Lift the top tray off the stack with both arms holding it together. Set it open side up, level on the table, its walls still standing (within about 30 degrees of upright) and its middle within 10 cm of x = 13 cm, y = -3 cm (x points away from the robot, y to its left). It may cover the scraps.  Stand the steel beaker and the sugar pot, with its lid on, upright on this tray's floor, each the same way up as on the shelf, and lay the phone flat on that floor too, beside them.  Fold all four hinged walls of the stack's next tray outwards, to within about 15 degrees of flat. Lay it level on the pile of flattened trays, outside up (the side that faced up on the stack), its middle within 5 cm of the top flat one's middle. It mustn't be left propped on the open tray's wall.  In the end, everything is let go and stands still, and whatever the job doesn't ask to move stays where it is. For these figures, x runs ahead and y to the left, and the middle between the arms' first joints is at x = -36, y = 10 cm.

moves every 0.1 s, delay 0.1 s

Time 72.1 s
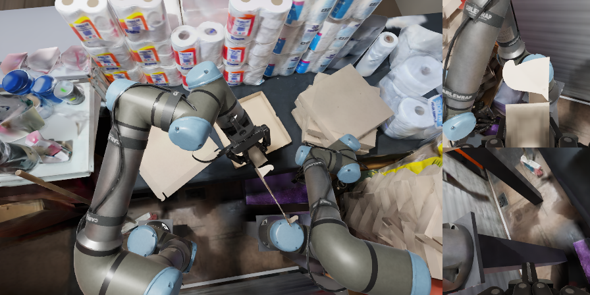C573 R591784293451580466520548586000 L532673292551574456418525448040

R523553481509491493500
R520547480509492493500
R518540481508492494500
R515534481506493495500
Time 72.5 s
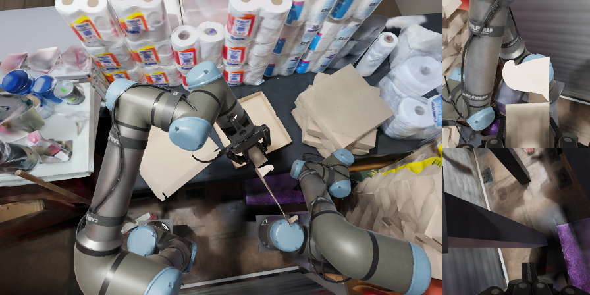C573 R599803287462588471513536592000 L532673292551574456418525448040

R514528483505494495500
R511523484504495496500
R509517487504496496500
R506512490503497497500
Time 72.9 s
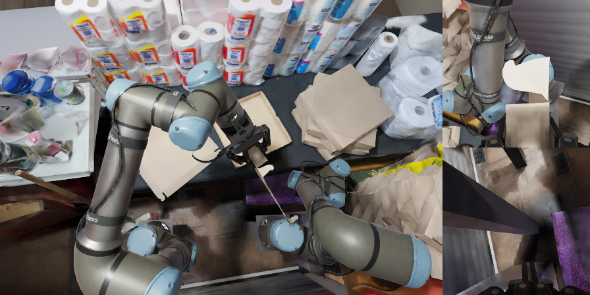C573 R604813281469592475508529595000 L532673292551574456418525448040

R504507494
R501503497
hold
hold
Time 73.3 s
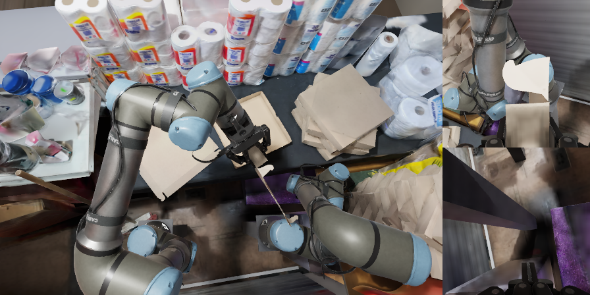C573 R605815279472593476507527596000 L532673292551574456418525448040

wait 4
R501501501
R503503503501499499500
R507507505503497498500
R511510508504496497500
R515514510505495497500
R518516512506494496500
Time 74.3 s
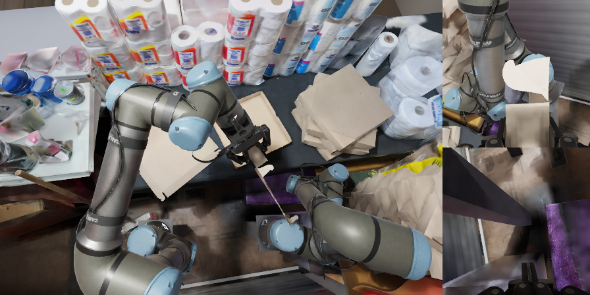C573 R608818281475595479504523597000 L532673292551574456418525448040

R522518515507493494500
R524519515508492493500
R526520515508492492500
R528520514509491492500
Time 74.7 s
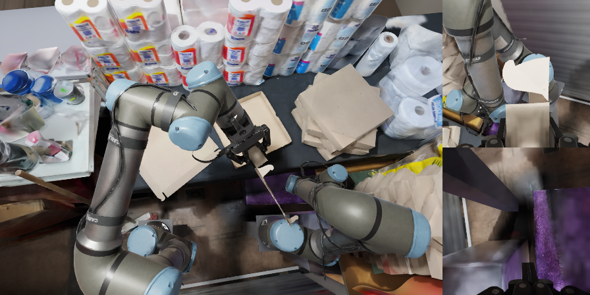C573 R616824286484598486497513599000 L532673292551574456418525448040

R530520514508491491500
R531519513508491490500
R532518512508491489500
R532517510508491488500
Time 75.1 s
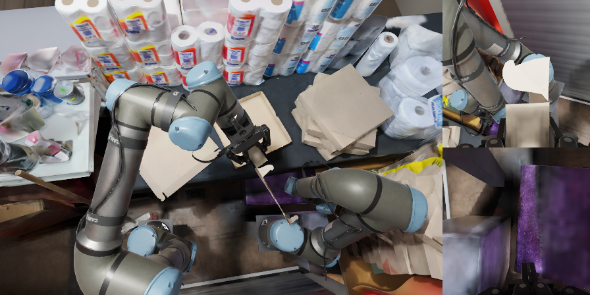C573 R627831292497600496486503599000 L532673292551574456418525448040

R532515508508491487500
R531513506507491487500
R531510503507491487500
R530507501506492487500
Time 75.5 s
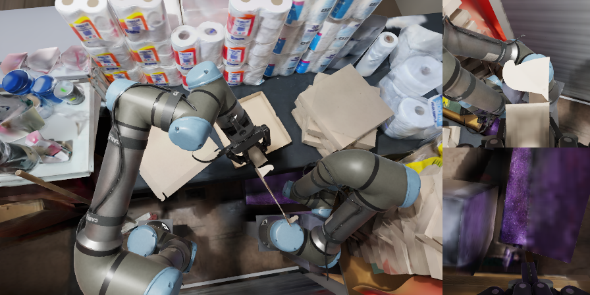C573 R638836295513599507475496597000 L532673292551574456418525448040

R529505498505493486500
R527503496504493487500
R525501493504494487500
R523498492503495488500
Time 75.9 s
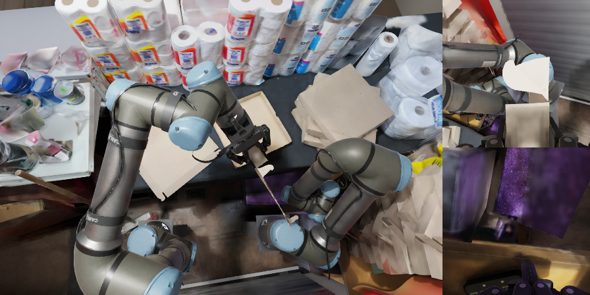C573 R649837295529594516465495594000 L532673292551574456418525448040

R520497491503496488500
R518496491502496489500
R516496490502497490500
R514495490501497491500
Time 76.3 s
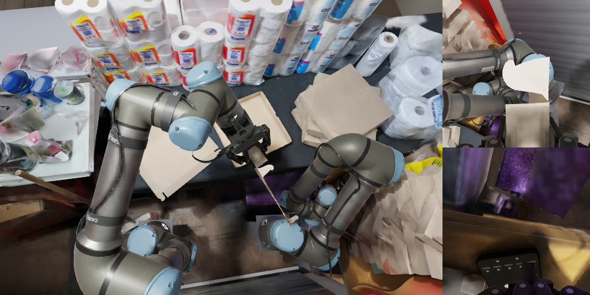C573 R656836292542588522459497591000 L532673292551574456418525448040

R511496490501498492500
R508496492500498494500
R506498494500499496500
R504498496
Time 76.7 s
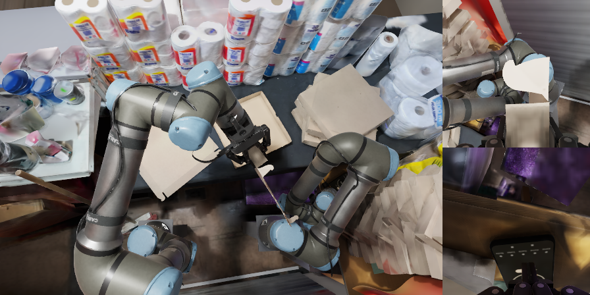C573 R660834290549584524457499590000 L532673292551574456418525448040

R502500497
hold
hold
hold
